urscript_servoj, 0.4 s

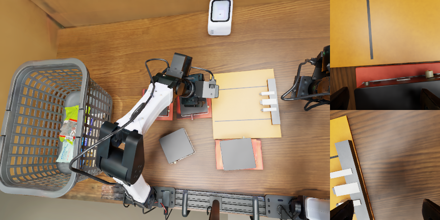R joints -5 98 72 -53 -3 8, 358 -271 117, 23 3 -97, -18 -98 -7, 66. L joints -19 115 77 -36 20 72, 383 52 58, 13 -43 -89, -99 4 -17, 67. Camera 145 -11 858, 21 24 -95, 4 -97 -24
servoj([-0.0829, 1.7111, 1.2650, -0.9329, -0.0589, 0.1428]) # right
rq_move(90) # right
servoj([-0.3321, 2.0038, 1.3430, -0.6244, 0.3573, 1.2631]) # left
rq_move(87) # left

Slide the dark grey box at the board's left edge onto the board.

servoj([-0.0955, 2.0184, 1.6734, -1.2429, -0.0122, 0.1914]) # right
rq_move(98) # right
servoj([-0.3995, 2.0353, 1.2692, -0.5815, 0.4095, 1.0844]) # left
rq_move(86) # left
